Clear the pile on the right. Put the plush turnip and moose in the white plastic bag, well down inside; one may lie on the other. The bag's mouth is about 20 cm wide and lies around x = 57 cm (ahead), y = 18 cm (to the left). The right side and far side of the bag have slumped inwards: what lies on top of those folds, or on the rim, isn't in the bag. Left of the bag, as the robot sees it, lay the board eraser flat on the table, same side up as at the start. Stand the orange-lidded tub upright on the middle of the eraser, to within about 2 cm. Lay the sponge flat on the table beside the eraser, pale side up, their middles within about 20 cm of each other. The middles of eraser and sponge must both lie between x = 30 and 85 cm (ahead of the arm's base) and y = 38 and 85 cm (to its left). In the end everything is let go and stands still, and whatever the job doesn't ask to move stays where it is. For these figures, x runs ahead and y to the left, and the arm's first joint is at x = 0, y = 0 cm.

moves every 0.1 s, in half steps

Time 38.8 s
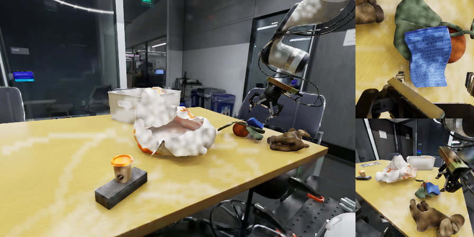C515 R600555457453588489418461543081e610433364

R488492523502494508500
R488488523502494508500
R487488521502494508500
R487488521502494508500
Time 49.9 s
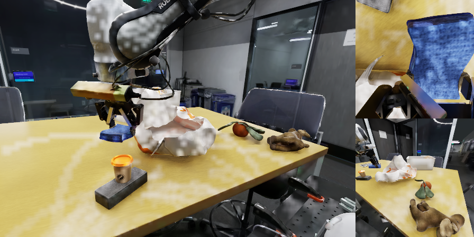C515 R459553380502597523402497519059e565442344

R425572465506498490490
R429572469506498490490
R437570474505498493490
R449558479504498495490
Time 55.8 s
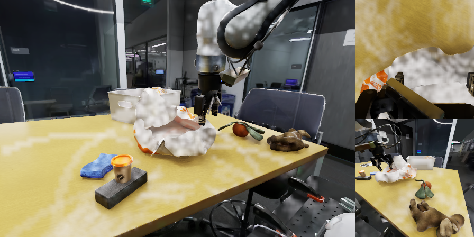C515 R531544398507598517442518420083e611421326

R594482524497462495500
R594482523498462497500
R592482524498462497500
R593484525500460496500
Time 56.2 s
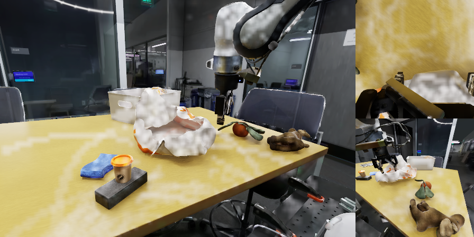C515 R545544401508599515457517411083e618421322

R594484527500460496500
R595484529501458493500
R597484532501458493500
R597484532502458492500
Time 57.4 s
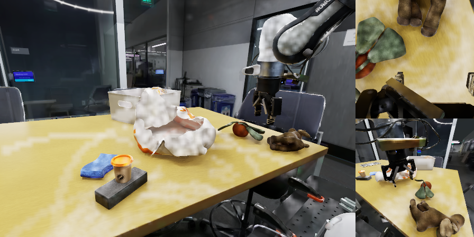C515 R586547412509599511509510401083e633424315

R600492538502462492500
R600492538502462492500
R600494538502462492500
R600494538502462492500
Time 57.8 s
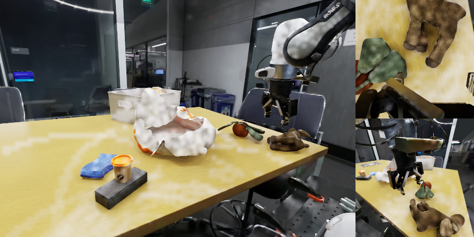C515 R600549416510599511525508404083e635424314

R601494539501462490500
R601494539501460490500
R600494542503462489500
R577490539504472491500
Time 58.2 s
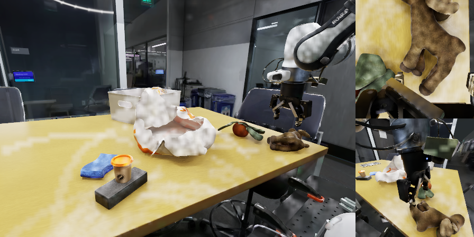C515 R613550418510599511541506409083e637425313

R573490539504472491500
R568490539503472489500
R568492539502472487500
R558490536503480489500
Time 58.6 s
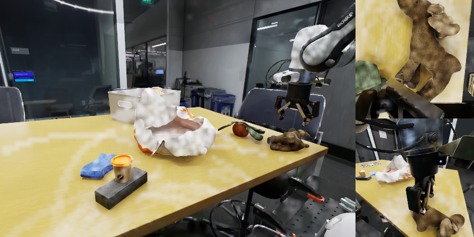C515 R619551420510599512552505415083e639425314

R547498533503486489500e496496521
R538506531504490491500
R535510529502492492500
R528510528503494494500
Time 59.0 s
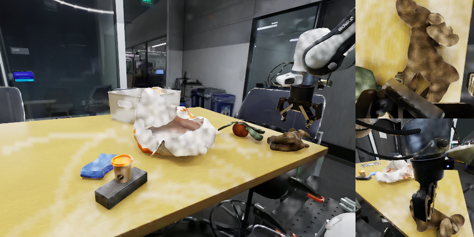C515 R623553421511599512554504416083e638425316

R525510527502494492500
R525508527502494492500
R525508527503494494500
R525506527503494494500
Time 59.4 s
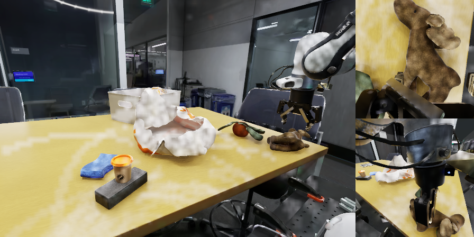C515 R624556421511599511554504416083e637424319

R522500527503494494500
R518494524503494494500
R517490525505494493500
R517488525505494493500
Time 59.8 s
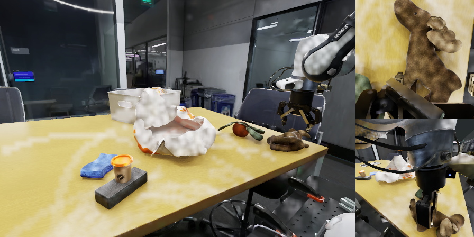C515 R624557422512599512555504417083e636424320

R516490521503496494500
R512494514
R507496508
R504500502
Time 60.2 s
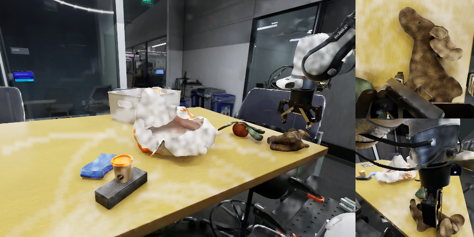C515 R626556424514598514556504417083e636424321

hold
hold
hold
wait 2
R496522498
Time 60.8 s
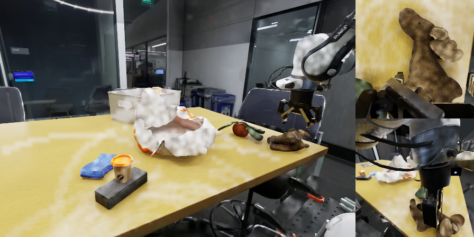C515 R626556424514598514556503417083e635424322

R495544499
R496566500
R499580498
R504586500
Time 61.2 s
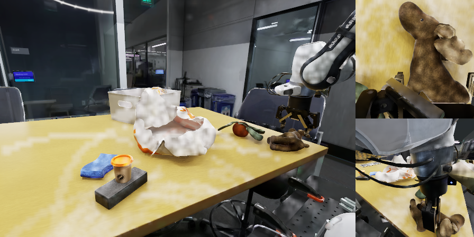C515 R626564425513598514557504418083e630423329

R506586503
R506562503
R505540501
R504520502500502500460
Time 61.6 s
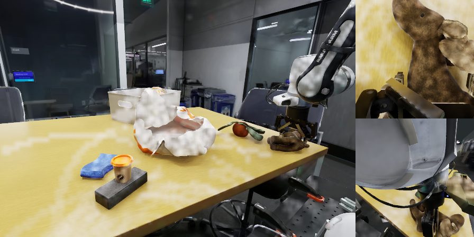C515 R627572425515598514557503418082e622423340

R502506503499502503460
R501502502499504503460
R500500500499504503460
R498502497499502503460
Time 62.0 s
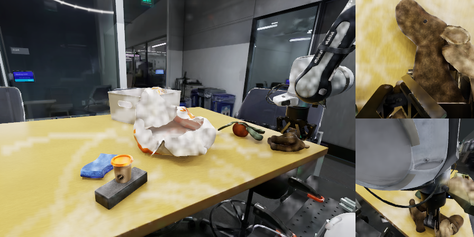C515 R627572426514598514557503418056e621423341

R497504495498502501460
R496504493498500501460
R497504495498500501460
R499504494
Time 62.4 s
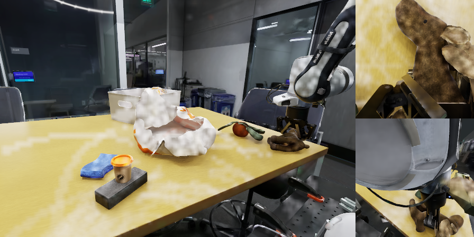C515 R627572426514598514556504417056e621423341

R499504494
R499502494
R499502494
R498486492
R498470492
R498436492
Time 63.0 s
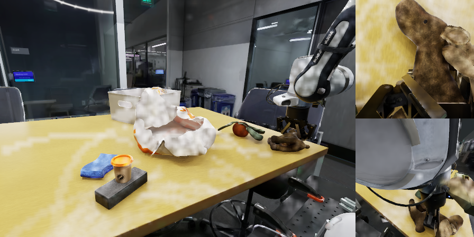C515 R627572425514598512557502418056e623423339

R497402495
R498366504
R502342512508504502490
R510368513510504501490
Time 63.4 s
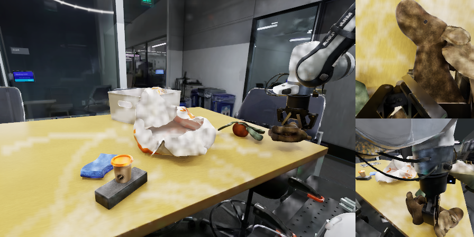C515 R625560424513599509558500418056e632423327

R515406510510504501490
R517442506508504498490
R519464505507504496490
R517474506506502494490
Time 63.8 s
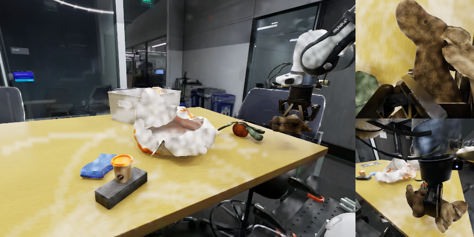C515 R625553424511599511557503418056e638425319

R517476506505502493490
R515478505504504495490
R509482504
R506488503
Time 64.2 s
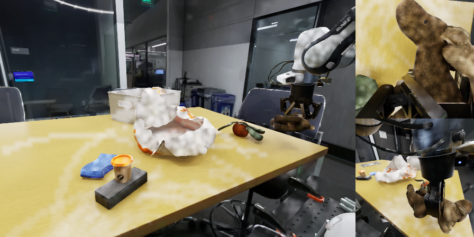C515 R626551425513598513556503417056e638425317

R504492502
hold
hold
hold
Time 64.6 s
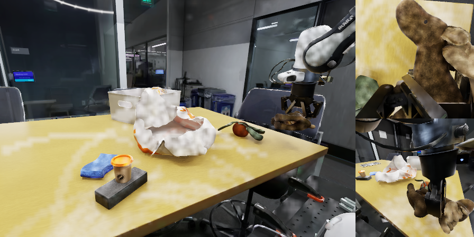C515 R627550425513598513556504417056e639425316

R499504503
R499504503
R499504503
R499504503
R499504503
R499504503
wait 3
R498500504
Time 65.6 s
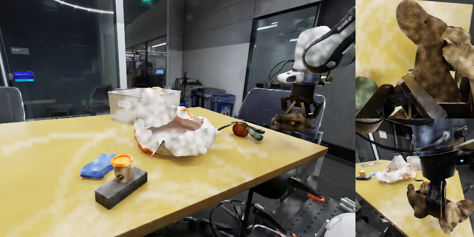C515 R627550425514598513556503417056e638425317

R497500502
hold
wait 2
R471490498501504502490
R446482494500510500490
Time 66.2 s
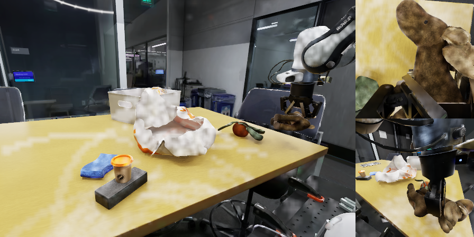C515 R625550425514598513555503417056e638425317

R423472491500514500490
R410468484498516501490
R411464482498516501490
R415464480498516501490
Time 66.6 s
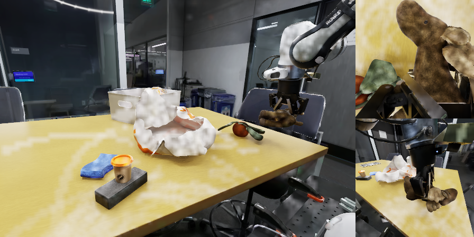C515 R612547425516598513549504413055e636424318

R416464479498516501490
R416464479498518501490
R415468477497518502490
R416470479496518500490
